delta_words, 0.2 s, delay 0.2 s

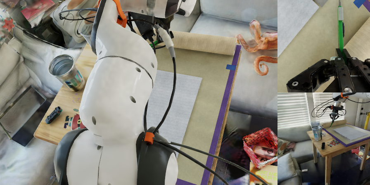R -71 638 627, -20 97 11, -33 -18 93, 7. Camera 724, -19 82 54, 97 22 0

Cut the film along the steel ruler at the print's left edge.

R right 28 down 12 near 28 tipnear 3 cw 22 tipleft 9 close 7
